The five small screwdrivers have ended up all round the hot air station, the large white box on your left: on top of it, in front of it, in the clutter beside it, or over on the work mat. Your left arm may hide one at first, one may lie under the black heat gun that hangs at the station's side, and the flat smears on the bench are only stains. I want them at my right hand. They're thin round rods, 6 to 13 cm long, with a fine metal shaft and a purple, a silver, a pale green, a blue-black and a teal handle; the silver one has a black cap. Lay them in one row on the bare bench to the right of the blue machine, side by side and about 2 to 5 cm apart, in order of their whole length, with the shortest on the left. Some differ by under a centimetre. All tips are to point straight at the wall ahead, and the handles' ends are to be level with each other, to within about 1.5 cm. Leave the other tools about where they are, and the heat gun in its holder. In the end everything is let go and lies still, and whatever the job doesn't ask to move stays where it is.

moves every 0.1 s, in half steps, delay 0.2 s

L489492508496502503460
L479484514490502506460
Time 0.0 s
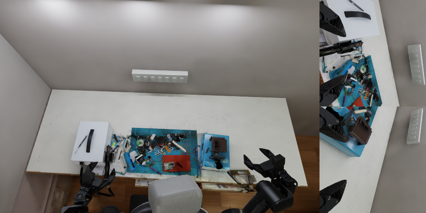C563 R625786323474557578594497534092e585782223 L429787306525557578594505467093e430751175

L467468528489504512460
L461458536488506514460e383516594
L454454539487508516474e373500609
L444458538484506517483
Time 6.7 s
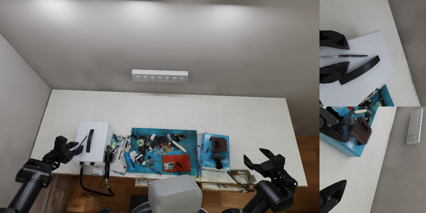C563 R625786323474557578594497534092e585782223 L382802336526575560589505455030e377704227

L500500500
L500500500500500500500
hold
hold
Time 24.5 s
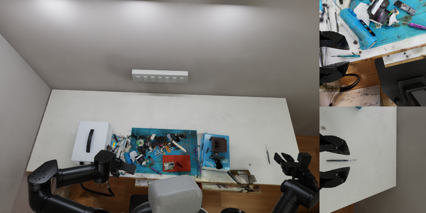C563 R674805323504569573600499496031e613768219 L438831301501600493469493405028e384715266

L486522502
L490516502
L492514503
L495510502500500500487
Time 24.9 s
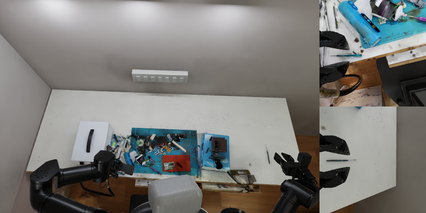C563 R674805323504569573600499496031e613768219 L435836301501600492469493405028e384717266

L497506501500500500487
L498504499500500500475
L496504495497500501481
L497504494497500501489
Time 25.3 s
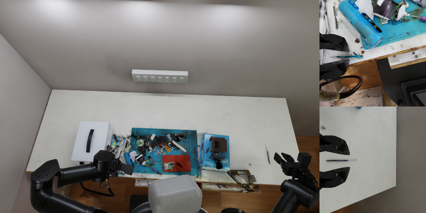C563 R674805323504569573600499496031e613768219 L434837302501600493469494405016e385717267

L498502495499500502494
L505488494500500500494
L515474492498500499494
L527456496
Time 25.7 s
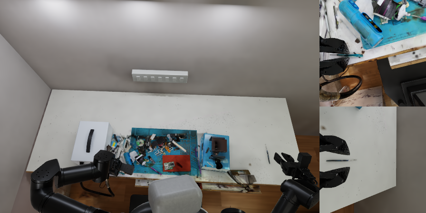C563 R674805323504569573600499496031e613768219 L434837301500600493469493405007e385717267

L534446500
L538442500
L540442501
L526464502
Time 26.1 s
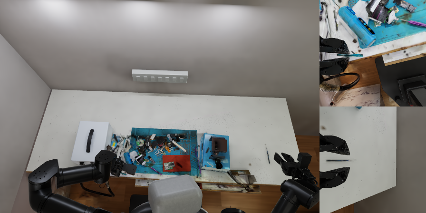C563 R674805323504569573600499496031e613768219 L439829300500600491469492405007e384715266

L512486504
hold
hold
L504498514504502500494e504498509
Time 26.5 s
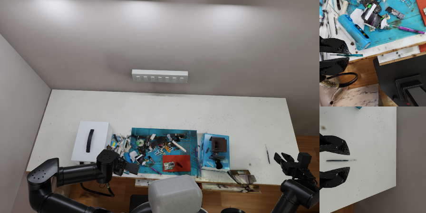C563 R674805323504569573600499496031e613768219 L443823300501600492469493405007e385714268

L521498547515508501494e515496528
L542494592531518501494e528494553
L573482631544526498494e545488573
L609466654552534496494e564484588
L650446667561542491494e582482597
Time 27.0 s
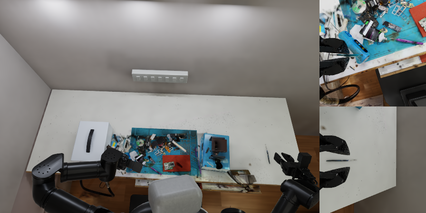C563 R674805323504569573600499496031e613768219 L450822313501600507461507408007e389713275

L690424659566546485494e598482597
L726404632568550479494e612482593
L750386595566554474494e622482582
L758378550560554473494e625482568
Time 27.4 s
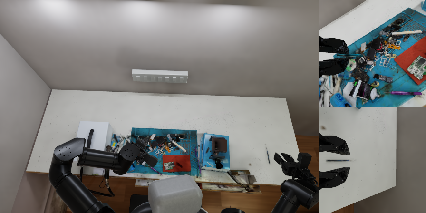C563 R674805323504569573600499496031e613768219 L482810345518586548440548436007e406709293

L750376509553552472494e625484554
L728382475547548471494e616488538
L687398454539542473494e598490524
L637424450526532480494e574492514
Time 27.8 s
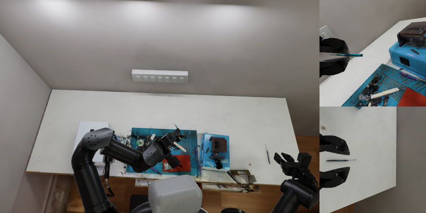C563 R674805323504569573600499496031e613768219 L533785354554554564439578486007e429706306

L580456468515518488494e545496508
L532480490507506495494e519498503
L506496501
hold
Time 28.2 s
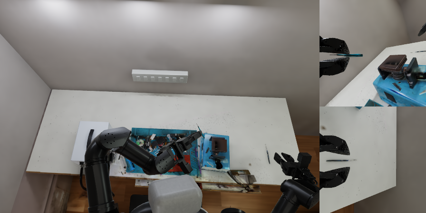C563 R674805323504569573600499496031e613768219 L557772346572536560449585511007e443705309

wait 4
R479494514503496504500e501500503
R419480550510486512500e494506508
R337458591517474520500e484514517
R257436610523462530500e476520524
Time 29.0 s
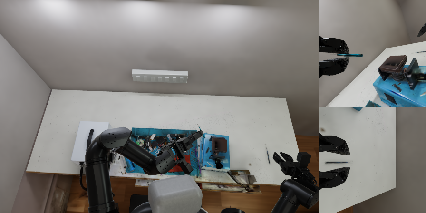C563 R670804325500567574600502498031e612768220 L557771346572535560449585511007e443705309

R199416600524450535500e472524528
R311444554514468521500e481514519
R300436528512466520500e482514522
R235414505512452529500e475516525
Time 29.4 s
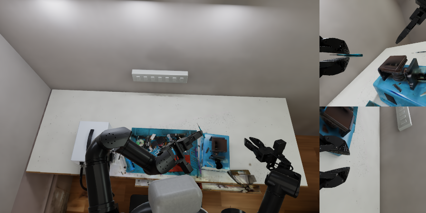C563 R623792344467553578594521525031e608772224 L557771346572535560449585511007e443705309

R303434501510462519500e483512520
R343444481507468513500e484510517
R330440463505464516500e482510518
R354444464507468513500e485508515
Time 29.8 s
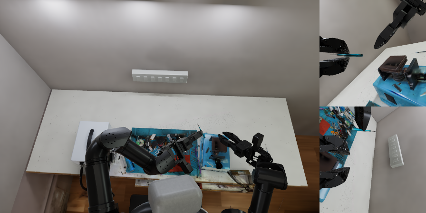C563 R583780344441542569580533550031e604774227 L557771346572535560449585511007e443705309

R448478486504490502500e495502506
R491496500
hold
hold
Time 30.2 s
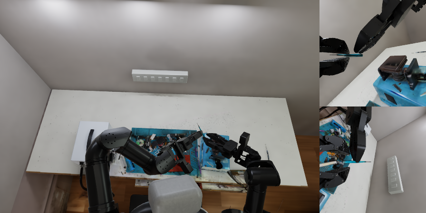C563 R561772339428536559569536563031e602775229 L557771346572535560449585511007e443705309

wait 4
R499502502500500500494
R496504503500500500494
R494506503500500500495
R494506503
R494508503
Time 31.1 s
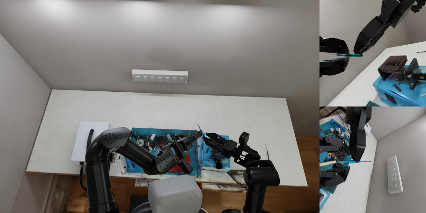C563 R561772340428536560570535562027e602776229 L557771346572535560449585511007e443705309

R494508503
R494508503e509496496
R496506503e512494495
R499508497498498499474
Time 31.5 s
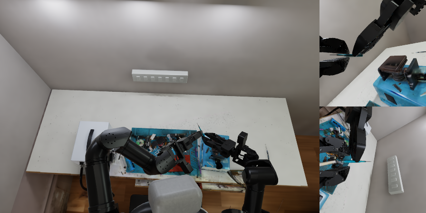C563 R560773341428535560570535563026e602776229 L557771346572535560449585511007e443705309

R498506499500498500474
R498502499499500502482
R499502497497500501493
R499502497498500499493
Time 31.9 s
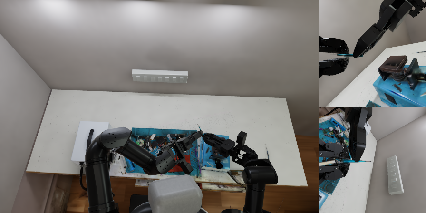C563 R559774341428535560569535563007e603775229 L557771346572535560449585511007e443705309

R499502497500500500493
hold
hold
L500498500500500500523
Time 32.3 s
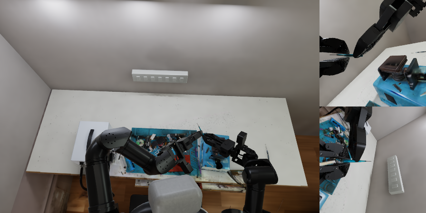C563 R559774341428535560570535562007e603775229 L557771346572535560449585511007e443705309

L500498500500500500523
L488492489500500500520
L477490479500500500508
L480494483
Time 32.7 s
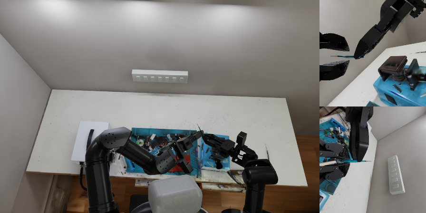C563 R559775341428536560569536562007e603775229 L557771346572535560449585511025e443705309

L478478482
L473456479
L482468486
L493488496e486498497
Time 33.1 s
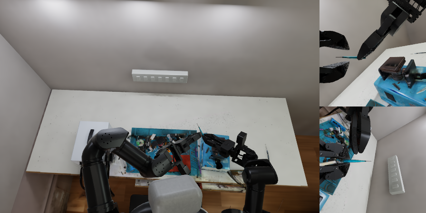C563 R559774341428536560569536562007e603775229 L553767342572535560449585512029e440702308

L496504500e491508500
L497506496
L500506496
L499504497
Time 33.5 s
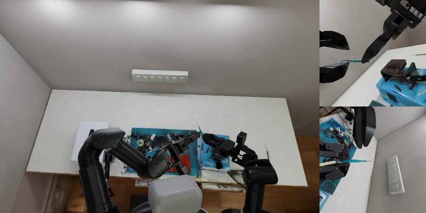C563 R559774341428536560569536562007e603775228 L551763341572534560449585512029e437700307

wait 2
R532514499496506498493e510494489
R611544495489522492493e530480459
R703574483481540481493e553462429
R749572464479548475493e561446414
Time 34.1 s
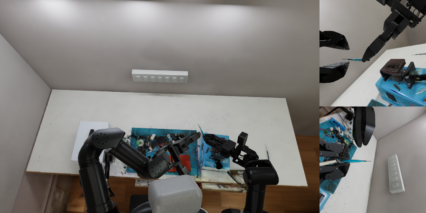C563 R564776340430537561572536560007e604774226 L551764341572535560449585511029e437700307

R733550453483544477493e554444422
R660524462489530483493e537456447
R571510481495512493493e517478477
R517502493
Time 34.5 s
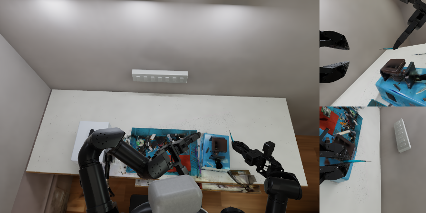C563 R607787334457553573590530532007e614766213 L551764341572535560449585511029e437701307

R504502497
hold
hold
hold
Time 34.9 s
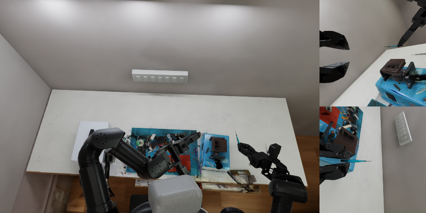C563 R612788333460555573591529529007e615764210 L551764341572535560449585511029e437701307

R549552501494514490493e494502490
R647672478482540470493e477508470
R700768420467554456493e463512451
R613692422472534476493e473508465
R555616434481516485493e484504478
R534546475493506487493e493502492
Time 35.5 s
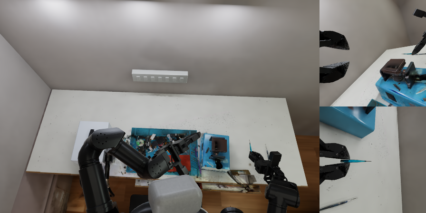C563 R640821325493569572600509501007e612765205 L551764341572535560449585511029e437701307

R509534478494504499493
R496502500
hold
hold
